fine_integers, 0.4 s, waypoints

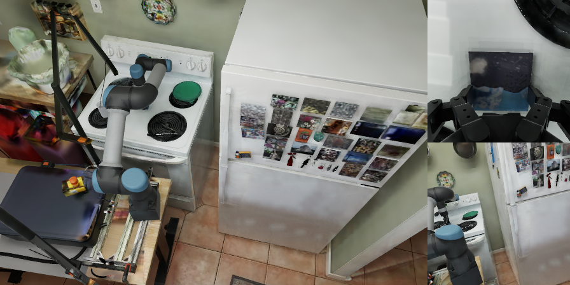R -31 666 18, 0 0 -100, 17 98 0, 72. Camera 326 -713 1481, 4 58 -81, 100 -6 0
-3132,66576,1807,2749,31274,23,7171

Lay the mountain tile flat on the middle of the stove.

-3115,66551,1151,2770,31277,9,8495
